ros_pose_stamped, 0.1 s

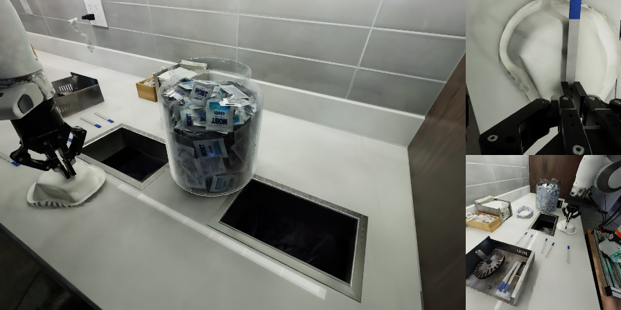R 332 -41 53, 0 1 -100, 100 0 0, 9. Camera 224 -541 395, 66 43 -61, 56 -83 3
pose: {position: {x: 0.3320, y: -0.0413, z: 0.0526}, orientation: {x: -0.707, y: -0.708, z: -0.003, w: 0.001}}
gripper: {position: 0.0089}

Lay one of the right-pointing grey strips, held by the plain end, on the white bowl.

pose: {position: {x: 0.3331, y: -0.0418, z: 0.0540}, orientation: {x: -0.707, y: -0.707, z: -0.002, w: 0.002}}
gripper: {position: 0.0000}
